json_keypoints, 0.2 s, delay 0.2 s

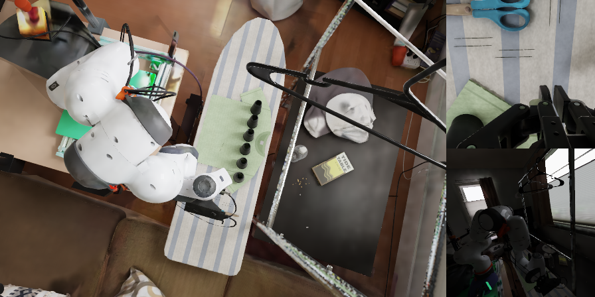R 373 -191 189, 0 1 -100, -100 -2 0, 8. Camera 435 -202 1425, -5 15 -99, 95 30 0
{"arm": {"points": [372.7, -192.2, 308.8, 386.5, -190.7, 188.8, 358.5, -191.3, 188.9]}}

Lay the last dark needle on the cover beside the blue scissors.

{"arm": {"points": [366.4, -131.1, 314.9, 383.7, -131.1, 194.8, 348.5, -130.4, 194.9]}}
